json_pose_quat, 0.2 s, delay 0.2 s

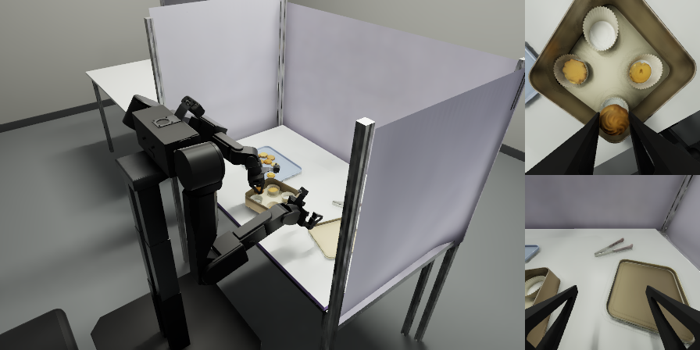R 446 -225 106, 94 0 -35, 0 -100 0, 99. L 386 38 80, 17 -12 -98, -57 -82 0, 40. Camera -396 -1059 1075, 49 67 -56, 81 -59 0
{"right": {"position": [0.446, -0.225, 0.106], "rotation": [0.001, -0.823, 0.001, -0.569], "gripper": 0.099}, "left": {"position": [0.386, 0.038, 0.080], "rotation": [0.030, 0.950, -0.295, 0.097], "gripper": 0.040}}

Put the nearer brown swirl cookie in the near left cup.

{"right": {"position": [0.446, -0.227, 0.107]}, "left": {"position": [0.386, 0.039, 0.075], "rotation": [0.029, 0.950, -0.296, 0.098], "gripper": 0.037}}
